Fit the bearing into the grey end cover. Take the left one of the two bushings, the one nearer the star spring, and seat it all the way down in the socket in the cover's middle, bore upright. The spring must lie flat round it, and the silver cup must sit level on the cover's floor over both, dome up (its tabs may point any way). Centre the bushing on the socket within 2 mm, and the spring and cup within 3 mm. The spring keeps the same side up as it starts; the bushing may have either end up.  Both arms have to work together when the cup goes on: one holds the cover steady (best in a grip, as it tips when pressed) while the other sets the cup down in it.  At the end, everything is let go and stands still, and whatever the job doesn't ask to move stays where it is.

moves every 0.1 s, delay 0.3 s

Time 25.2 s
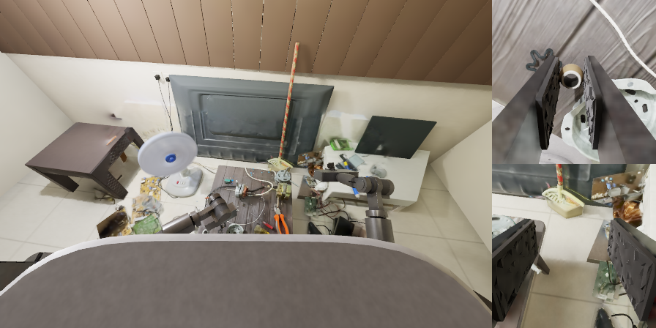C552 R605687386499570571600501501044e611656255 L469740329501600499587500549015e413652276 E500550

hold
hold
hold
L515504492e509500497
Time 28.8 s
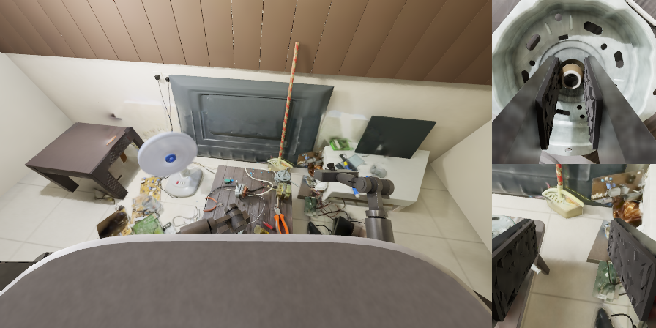C552 R605687386499570571600501501043e611656255 L485748321500600499587501549015e426649275 E500550

L500500500500500500514
L500500500500500500512
hold
hold
hold
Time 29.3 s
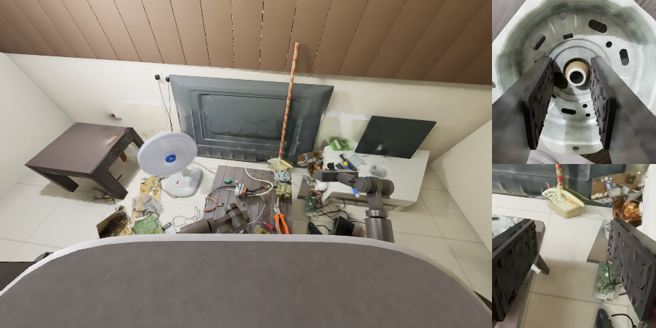C552 R605687386499570571600501501043e611656255 L485748321500600499587501549025e426649275 E500550

hold
L500494500
L500488500
L500487499
L500488499
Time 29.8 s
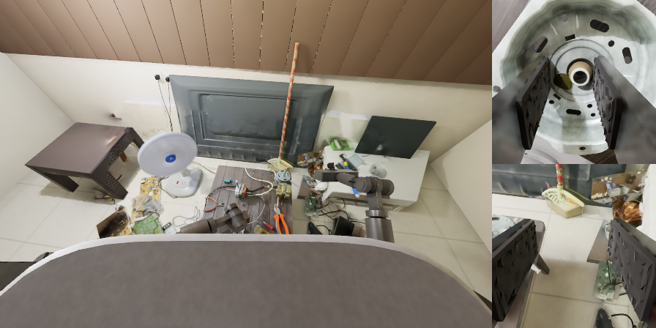C552 R605687386499570571600501501043e611656255 L485748321500600499587501549027e426649275 E500550

L500487500500500500520
L500487500500500500520
L499487500500500500506
L499488500
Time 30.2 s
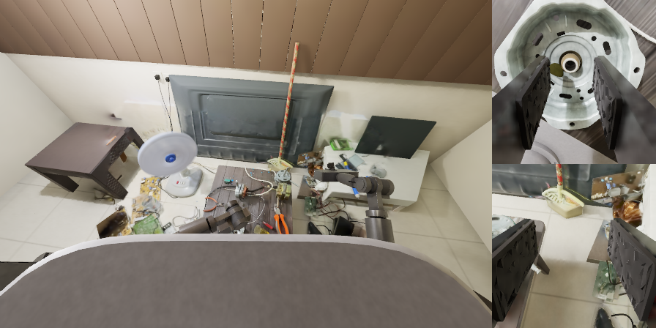C552 R605687386499570571600501501043e611656255 L487741322501600500587500549034e425649275 E500550

L500494500
hold
hold
hold
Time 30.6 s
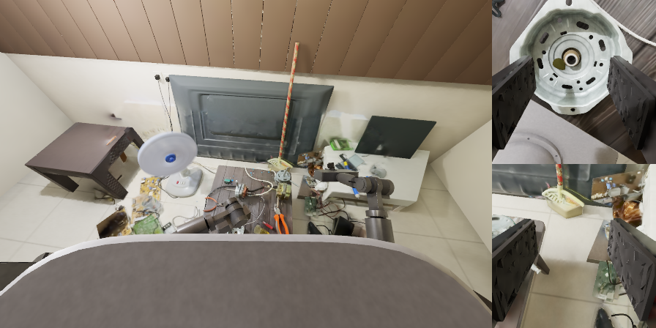C552 R605687386499570571600501501043e611656255 L487736323501600500587499549047e425650275 E500550

L496501499500497500500e496502498
L487502499500490500500e490505494
L476505498500482500500e482508490
L466507497499476500500e475510487
L460507497499472500500e472511485
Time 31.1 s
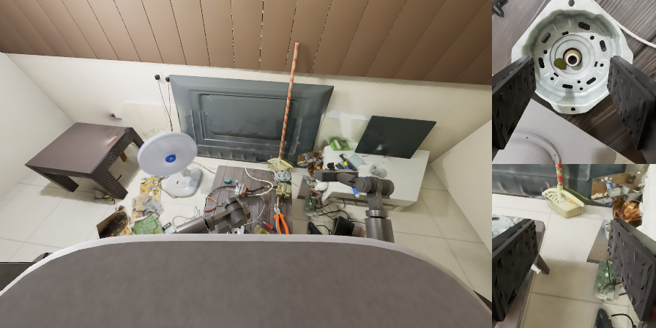C552 R605687386499570571600501501043e611656255 L486736322501600500585499553047e423650274 E500550

L458506497500471500500e471510484
L461504497500474501500e473508485
L468503498500480501500e479506489
L480502499500488500500e486503493
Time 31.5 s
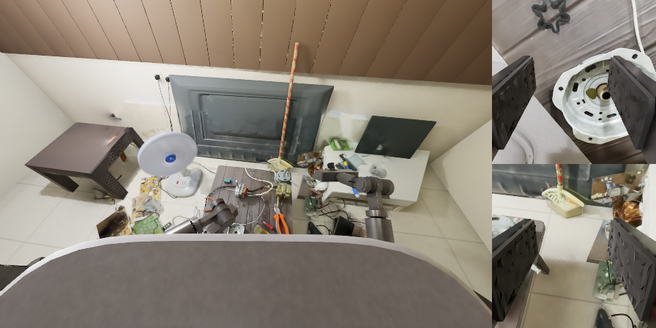C552 R605687386499570571600501501043e611656255 L472738321502600499560500580047e414654270 E500550

L491501499500496500500e494502497
hold
hold
hold
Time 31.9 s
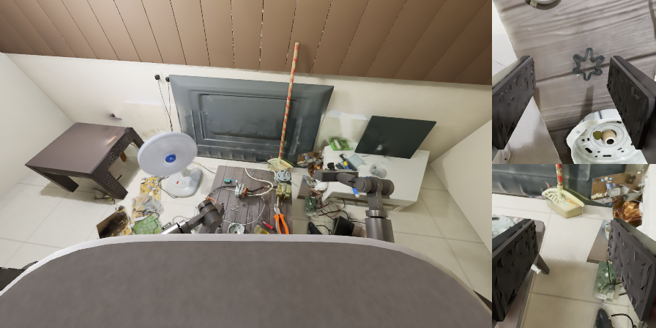C552 R605687386499570571600501501043e611656255 L461739321501600500538500593047e406656266 E500550

hold
L503506503e503500502
L508520507e510498506
L511529509e513496509
L510522507e511497508
L505509503e505499503
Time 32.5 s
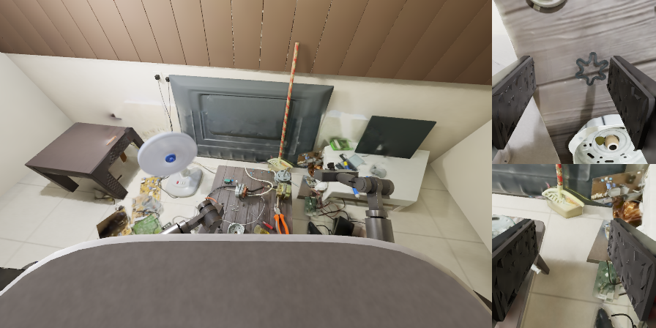C552 R605687386499570571600501501043e611656255 L460742321500600499537501593047e406656266 E500550

L502502502
hold
hold
hold
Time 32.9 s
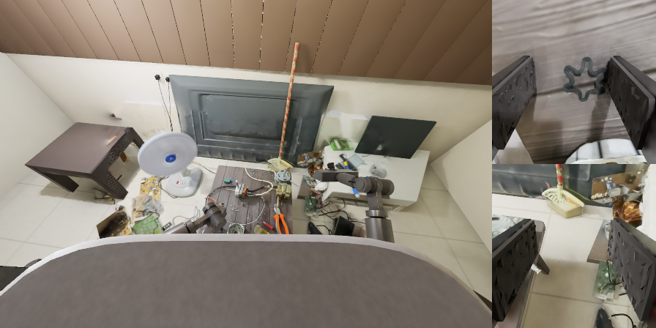C552 R605687386499570571600501501043e611656255 L462749323500600499537501593047e410655268 E500550

hold
L502501501e502500500
L507504503e506498503
L508505504e507498504
L504502503e503499502
L508504508e506498505
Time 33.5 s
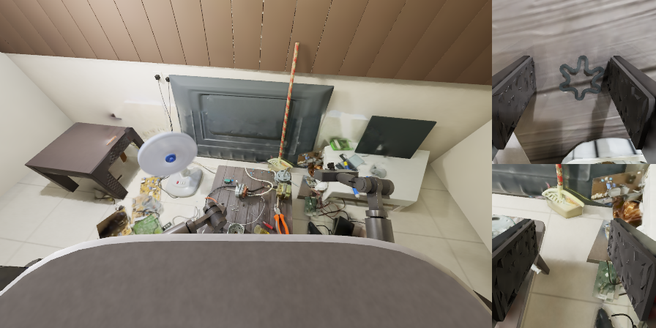C552 R605687386499570571600501501043e611656255 L463750323500600499537501593047e411655268 E500550

L503500503
L502497506
L500497501
hold
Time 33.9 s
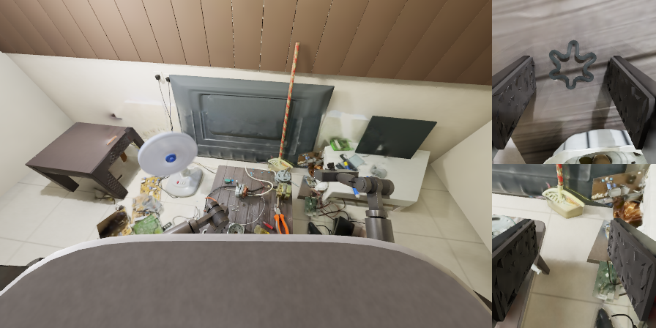C552 R605687386499570571600501501043e611656255 L466750323500600499537501593047e413654269 E500550

hold
hold
hold
L498502500e500501499
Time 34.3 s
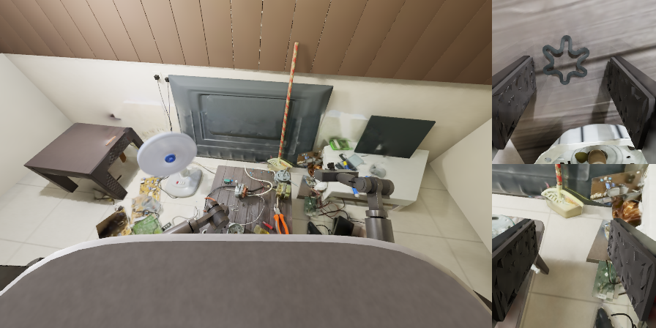C552 R605687386499570571600501501043e611656255 L466749324501600499537500593047e413654269 E500550

L495504500499500501500e500500500
L494504500e501500501
L497502500e500500501
hold
hold
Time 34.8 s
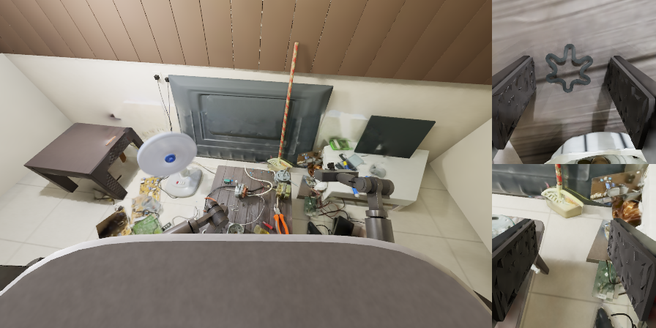C552 R605687386499570571600501501043e611656255 L465750324500600499537501593047e412654269 E500550

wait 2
L499500500500500500495
L499500500500500500495
L499501500500500500494
L500500500500500500494
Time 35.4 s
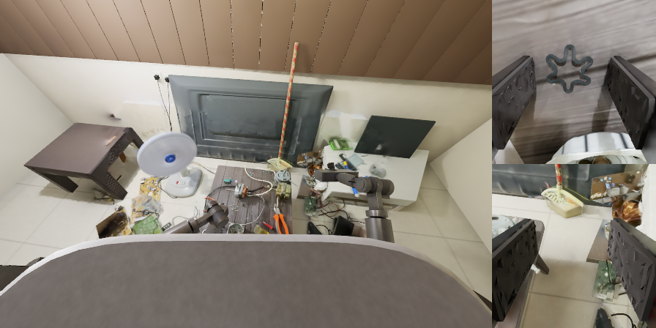C552 R605687386499570571600501501043e611656255 L465750324500600498538501593046e413654270 E500550

L500500500500500500494
L500500500500500500494
L500500500500500500494
L500500500500500500494
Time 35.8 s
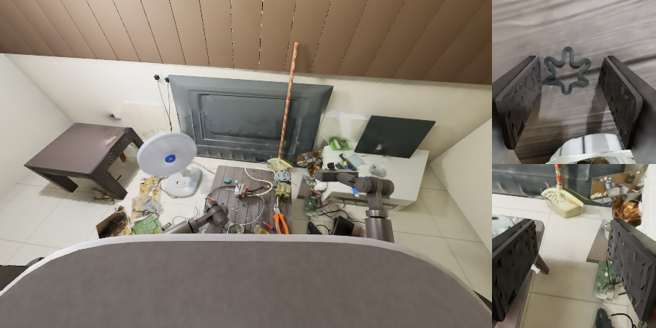C552 R605687386499570571600501501043e611656255 L465750325500600499538501592038e412654270 E500550

L500500500500500500494
L500500500500500500494
L500500500500500500495
L500501500500500500495
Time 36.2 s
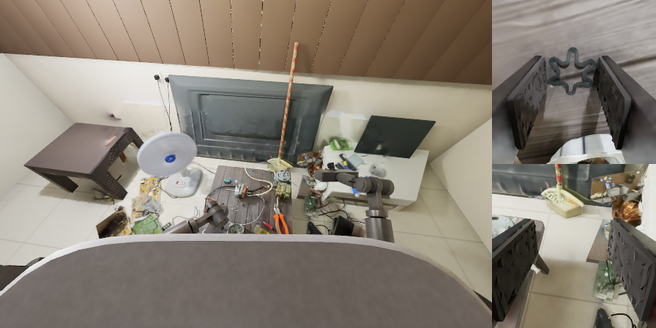C552 R605687386499570571600501501043e611656255 L465750325500600499538501593032e412654270 E500550

L500495500500500500507
L500488500
L500486500
L500486500e493499507
L500487500e492499508
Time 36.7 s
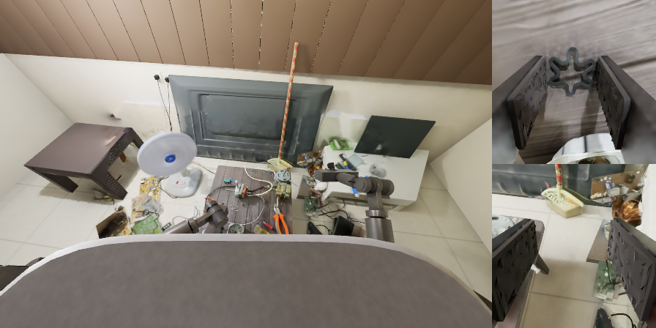C552 R605687386499570571600501501043e611656255 L464749325500600499538501593032e412654270 E500550

L499487500
L500486501
L500487501
L500492500
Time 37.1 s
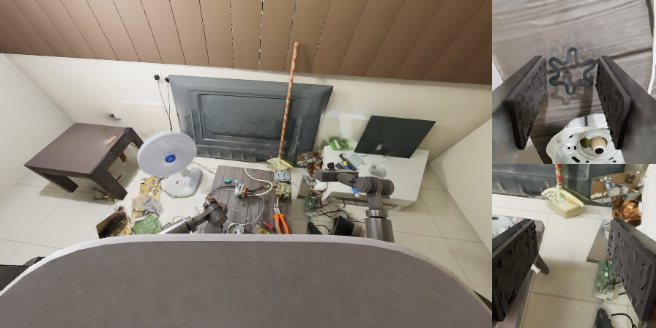C552 R605687386499570571600501501043e611656255 L464743324500600498537502593032e409654271 E500550

L500497500
hold
hold
hold
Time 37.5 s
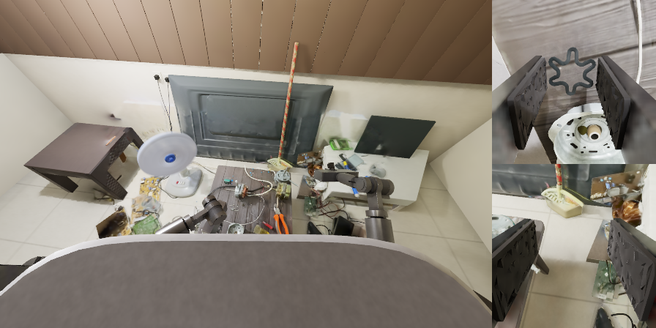C552 R605687386499570571600501501043e611656255 L464739325500600499537501593032e410654271 E500550

L521503496e515497503
L560506489e541492508
L569504489501500499500e547489509
L537499496e523494504
L509499499
hold
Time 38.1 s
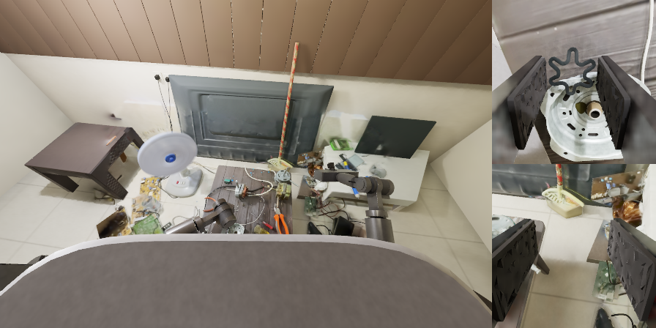C552 R605687386499570571600501501043e611656255 L478740321499600498537502593032e417653273 E500550

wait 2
L504504503e503499502
L512509507e511495506
L514509507e513494507
L508503504e506497503
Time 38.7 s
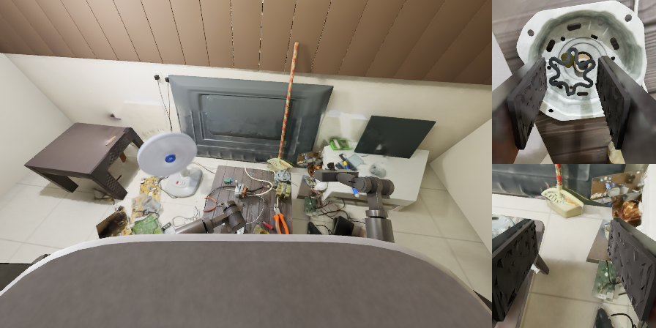C552 R605687386499570571600501501043e611656255 L484740320500600499537501593032e423651274 E500550

L502500501
hold
hold
hold
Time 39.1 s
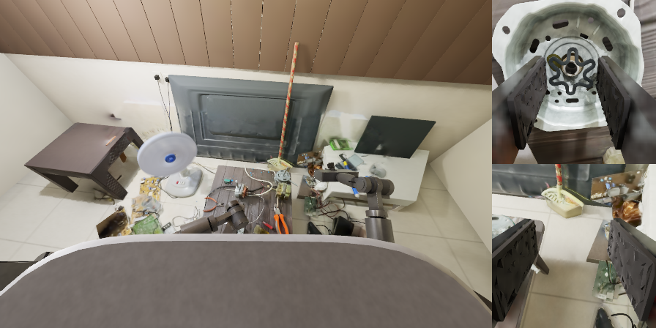C552 R605687386499570571600501501043e611656255 L486744322499600499537501593032e427649276 E500550

L500502500e499501499
L500506499e500500500
L501507499e500500500
L500504500e500500500
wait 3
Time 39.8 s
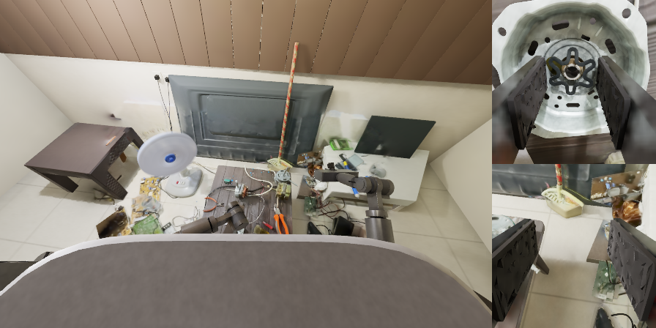C552 R605687386499570571600501501043e611656255 L486745322499600499537501593032e427649276 E500550

hold
L501503500e500500500
L501508500e500500500
L501508500e500500500
L501504500e499501499
hold
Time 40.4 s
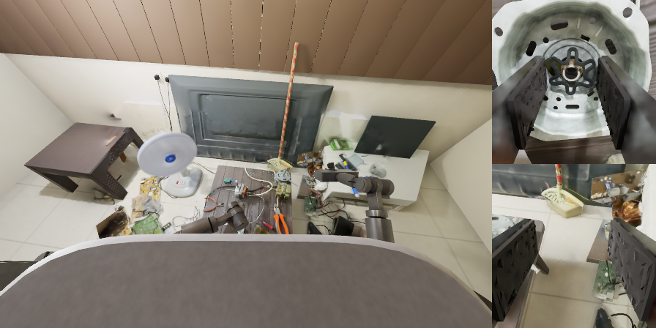C552 R605687386499570571600501501043e611656255 L486747322499600499537501593032e427649276 E500550

hold
hold
hold
L500500500500500499514
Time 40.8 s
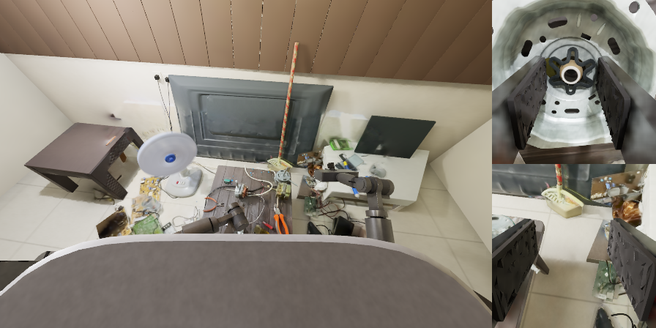C552 R605687386499570571600501501043e611656255 L487748322499600499537501593032e428648277 E500550

L499500500500500499510
hold
hold
hold
hold
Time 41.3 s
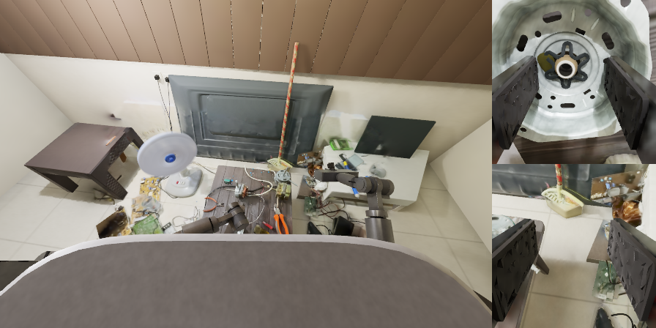C552 R605687386499570571600501501043e611656255 L488747323500600499537501593043e428648277 E500550

hold
L500495500
L500489500
L500486499
L500487500
L500488500500500500515
L499487500500500500515
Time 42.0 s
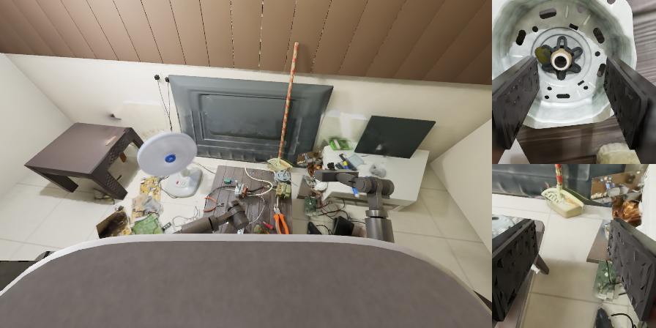C552 R605687386499570571600501501043e611656255 L488744323501600500537500593042e427648276 E500550

L499487499
L500488499
L500493500
hold
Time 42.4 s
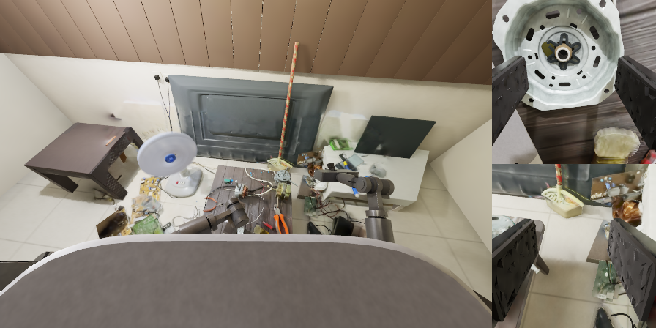C552 R605687386499570571600501501043e611656255 L488738323501600500537500593057e426649276 E500550

hold
hold
hold
L490503499500496500500e492504497
